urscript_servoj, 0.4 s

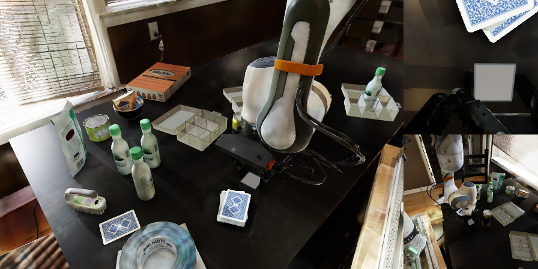R joints 3 30 1 -151 5 181 92, 391 20 9, 0 0 -100, 100 -4 0, 59. Camera 195 495 546, 49 -63 -60, -80 -60 -3
servoj([0.0569, 0.5288, 0.0106, -2.6365, 0.0811, 3.1611, 1.6090])
rq_move(84)

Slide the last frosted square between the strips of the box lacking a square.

servoj([0.0542, 0.5252, 0.0117, -2.6438, 0.0812, 3.1721, 1.6077])
rq_move(232)
